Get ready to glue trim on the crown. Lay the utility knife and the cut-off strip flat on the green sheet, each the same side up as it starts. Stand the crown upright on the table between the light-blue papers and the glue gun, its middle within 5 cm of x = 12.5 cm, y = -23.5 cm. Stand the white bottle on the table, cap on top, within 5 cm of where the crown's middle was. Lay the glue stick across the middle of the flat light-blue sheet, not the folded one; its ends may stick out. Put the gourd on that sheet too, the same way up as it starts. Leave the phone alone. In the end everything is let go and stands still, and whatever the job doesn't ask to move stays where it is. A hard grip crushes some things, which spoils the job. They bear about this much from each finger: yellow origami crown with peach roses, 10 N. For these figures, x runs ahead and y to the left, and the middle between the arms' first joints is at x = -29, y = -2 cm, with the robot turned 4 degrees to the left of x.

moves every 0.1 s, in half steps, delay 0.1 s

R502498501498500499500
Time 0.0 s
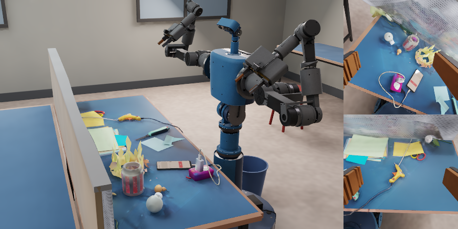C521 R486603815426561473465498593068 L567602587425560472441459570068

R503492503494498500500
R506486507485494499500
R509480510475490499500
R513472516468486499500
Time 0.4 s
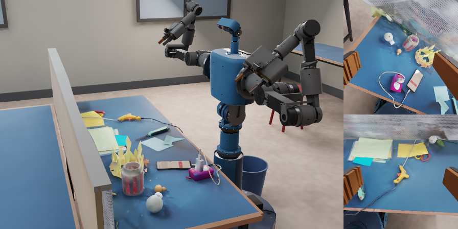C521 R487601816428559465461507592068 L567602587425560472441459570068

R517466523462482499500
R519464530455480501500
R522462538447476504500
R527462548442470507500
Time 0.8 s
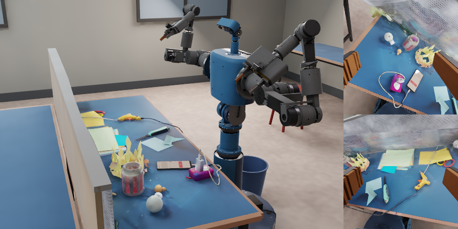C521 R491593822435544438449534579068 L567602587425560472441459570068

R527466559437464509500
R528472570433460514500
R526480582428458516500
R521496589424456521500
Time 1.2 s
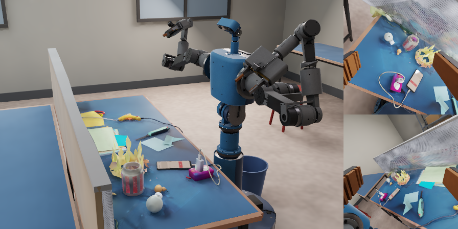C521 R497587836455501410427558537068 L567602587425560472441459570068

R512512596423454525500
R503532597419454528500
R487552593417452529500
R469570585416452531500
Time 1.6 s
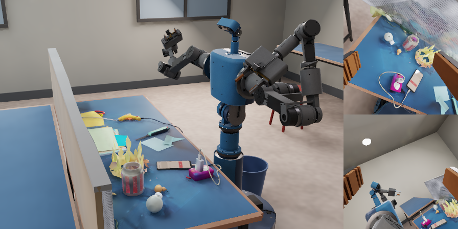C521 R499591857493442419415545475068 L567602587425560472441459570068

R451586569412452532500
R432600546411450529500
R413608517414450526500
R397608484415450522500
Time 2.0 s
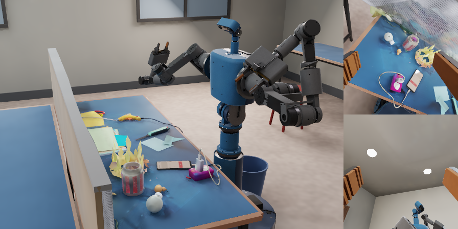C521 R487611870532408477428492431068 L567602587425560472441459570068

R388600451417450519500
R382588416420448515500
R384572387426446511500
R389554361431444507500
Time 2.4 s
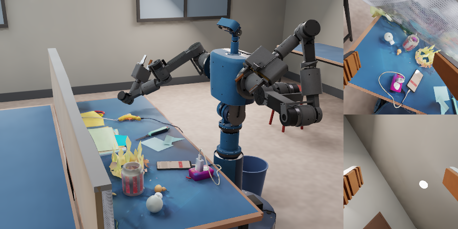C521 R462633857538421548461439431068 L567602587425560472441459570068

R405536342439444503500
R422516329447444500500
R439500324454446498500
R457488327460448498500
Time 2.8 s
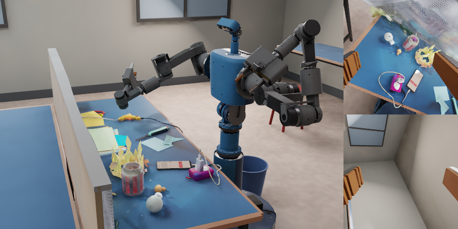C521 R443640822509453588486412455068 L567602587425560472441459570068

R476478334467450497500
R492474348475454497500
R504472367480458497500
R510472391486466497500
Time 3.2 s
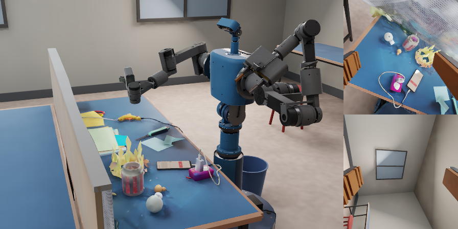C521 R438636787474475593497404473068 L567602587425560472441459570068

R511476417490474498500
R511482440492482499500
R505490468496490501500
R502496490
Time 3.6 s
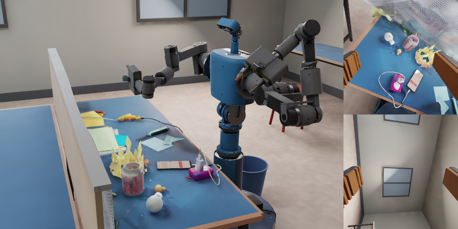C521 R441632770457483589499402481068 L567602587425560472441459570068

hold
R499498504
R497498503
R497498503
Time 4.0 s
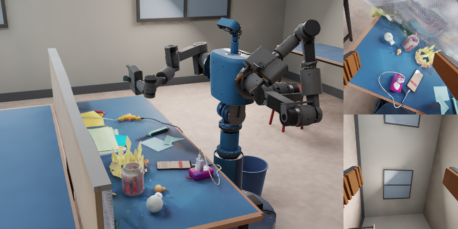C521 R441631769456483588499402481068 L567602587425560472441459570068

hold
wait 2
R496502501500498500500
R484512498496494499500
R469522497491488497500
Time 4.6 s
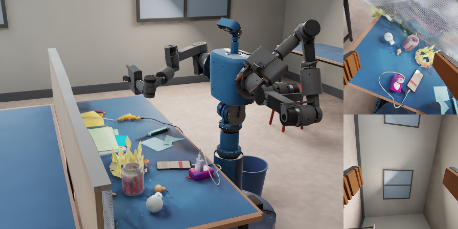C521 R440632769455484588500402482068 L567602587425560472441459570068

R455532494487482495500
R445544493481476493500
R441554487476472491500
R439562482472470490500
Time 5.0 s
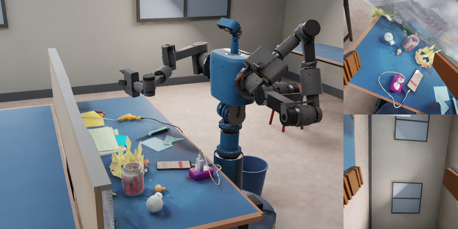C521 R430640767441496580497400494068 L567602587425560472441459570068

R443572475468468488500
R455580471462468486500
R468584465457468484500
R485586458454470481500
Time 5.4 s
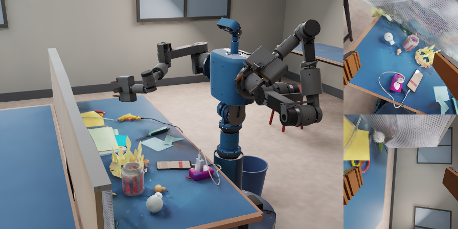C521 R419657760424522561487403519068 L567602587425560472441459570068

R506588455451472478500
R529584455449474475500
R553578455450478473500
R571568456451482471500
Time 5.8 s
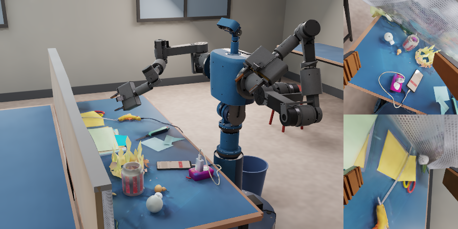C521 R423675749421554529464421549068 L567602587425560472441459570068

R590560458452484468500
R604550466454488464500
R615538472457492465500
R619528477464494465500
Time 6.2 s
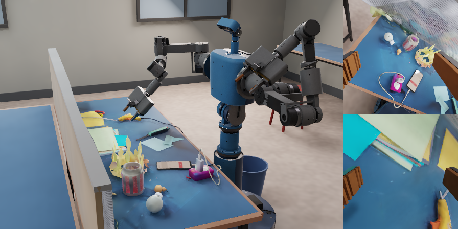C521 R444688740436577496442455567068 L567602587425560472441459570068

R619520482467496467500
R610512489470498470500
R596506493478498473500
R578502497483500477500
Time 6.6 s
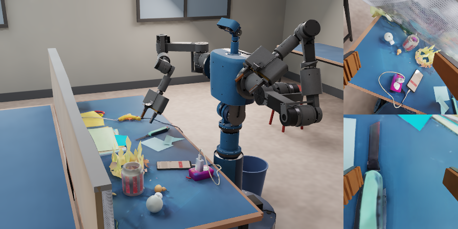C521 R470692736456586475433487573068 L567602587425560472441459570068

R558500498487502483500
R532498501493502491500
R511498500
hold
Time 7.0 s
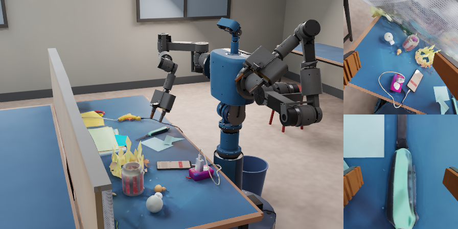C521 R480691736465588468432500574068 L567602587425560472441459570068

hold
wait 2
R496522499
R494566498
R501600498
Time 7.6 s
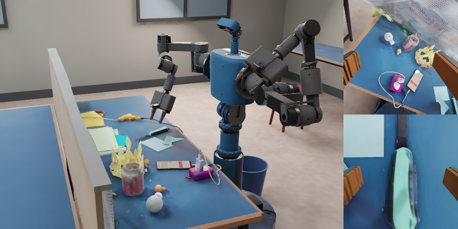C521 R480695735465588468433500574068 L567602587425560472441459570068

R506582500
R506536500
R503508499
hold
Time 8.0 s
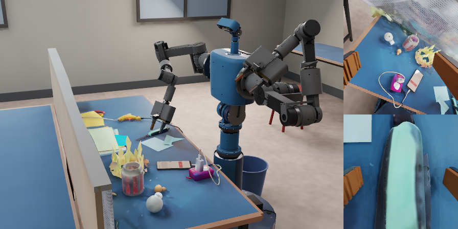C521 R480708735466588468433500574068 L567602587425560472441459570068

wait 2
R500502500
R500504500
hold
R500504500
R500504500
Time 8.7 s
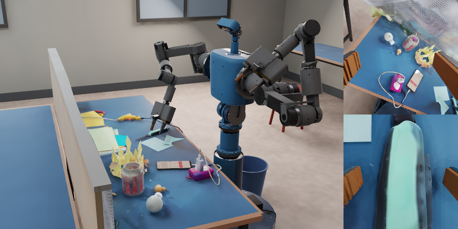C521 R480709735466588468433500574068 L567602587425560472441459570068

hold
R500504500
R500506500
hold
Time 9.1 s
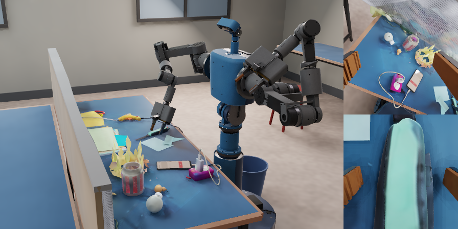C521 R480709735466588468433500574068 L567602587425560472441459570068

R500502500
R500504500
hold
hold
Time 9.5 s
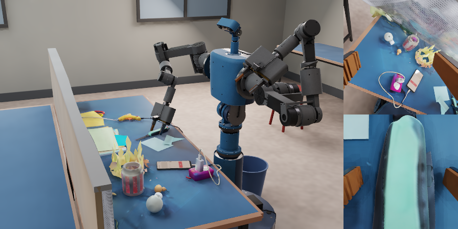C521 R480710735466588468433500574068 L567602587425560472441459570068

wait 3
R500500500500498500495
R500500500500498500495
R500500500500500500491
R500500500502500501491
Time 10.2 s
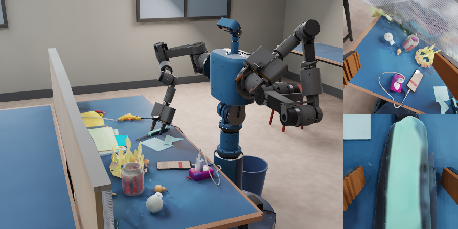C521 R480710735466588468432500573061 L567602587425560472441459570068

R500500500500500500491
R500500500500500500491
R499500502500500500491
R500500500500500500491
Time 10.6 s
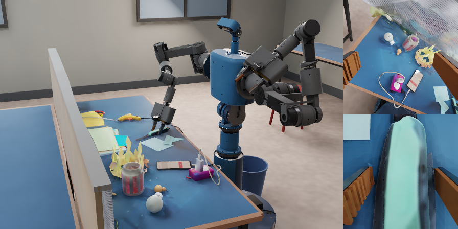C521 R480710735466588468432500573047 L567602587425560472441459570068

R500500500500500500491
R500500500500500500495
R500500500500500500495
R500466500500500500495
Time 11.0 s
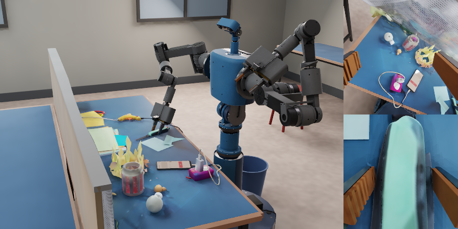C521 R480710735466588468432500574045 L567602587425560472441459570068

R500432500500500500505
R498420499
R498422499
R498456499
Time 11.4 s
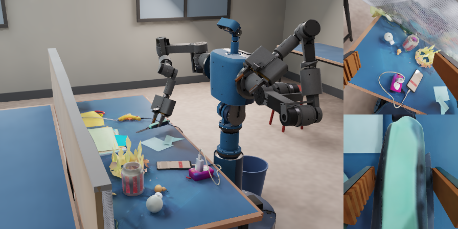C521 R481697735466588468432501573045 L567602587425560472441459570068

R498488499
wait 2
R498502499
R493502495502498501500
R484502490504494499500
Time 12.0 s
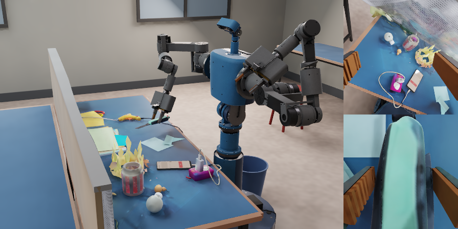C521 R480693735466588468432500573045 L567602587425560472441459570068

R475504487504492499500
R466506483504492499500
R459508479504490499500
R453508477504488499500
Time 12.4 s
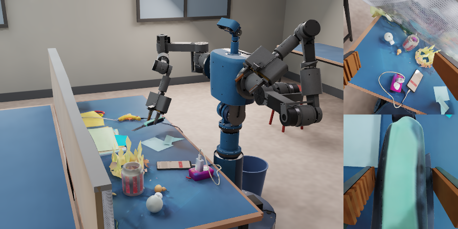C521 R473694732467589469427497569045 L567602587425560472441459570068

R448508474504488499500
R444508473504488501500
R442508472504486501500
R434508472504484501500
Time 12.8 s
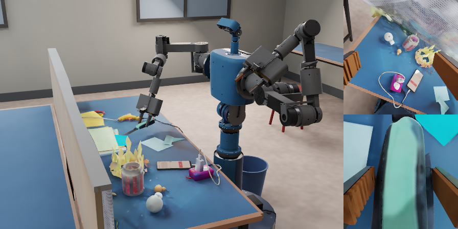C521 R461696726470590469420494560045 L567602587425560472441459570068

R434506472504484501500
R430504475501484503500
R428504476501484504500
R426504481500486506500
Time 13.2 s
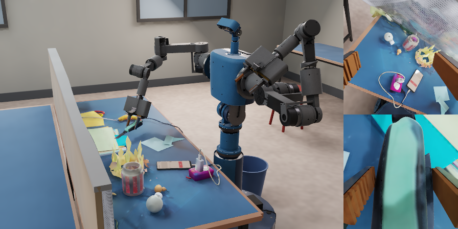C521 R446697721472590468413491549045 L567602587425560472441459570068

R428502482500486506500
R428500487500488506500
R427498490501488509500
R433498492500488511500
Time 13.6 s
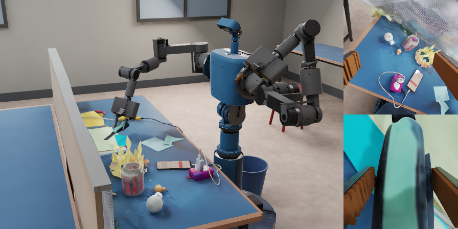C521 R430697718471589465409486539045 L567602587425560472441459570068

R437498496498490510500
R442498500501492509500
R448498502501492509500
R454496503499492508500
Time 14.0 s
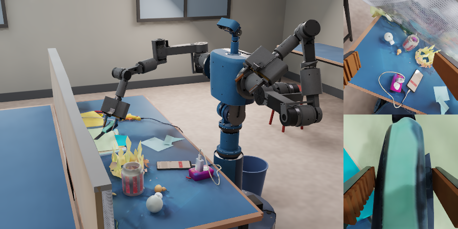C521 R416696717467587463407478531045 L567602587425560472441459570068

R459496506502496507500
R468498505502496507500
R478498503501496504500
R489500502
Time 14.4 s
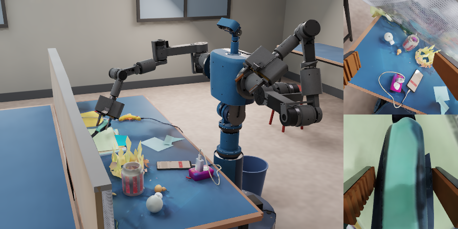C521 R408696719464585462407473527045 L567602587425560472441459570068

hold
hold
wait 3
R500518500
R500552500
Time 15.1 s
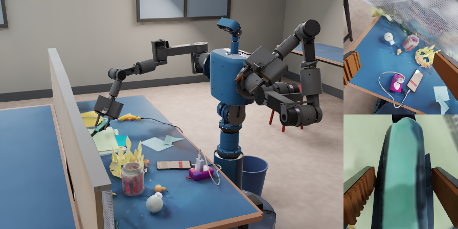C521 R407696719464585462407473526045 L567602587425560472441459570068

R500558500
R502530501
R503506499
hold
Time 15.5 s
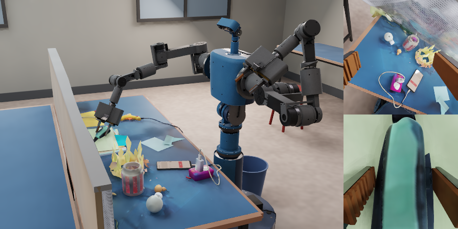C521 R408705719464585462407473526045 L567602587425560472441459570068

hold
hold
R500500500499500502514
R498500499499500502510
hold
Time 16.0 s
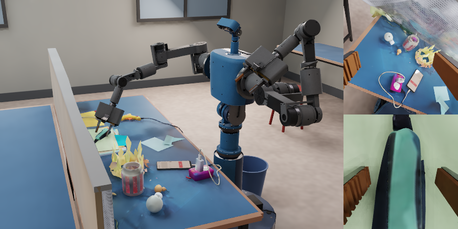C521 R408705718464585461407473526055 L567602587425560472441459570068

hold
hold
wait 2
R499452502
R500402500
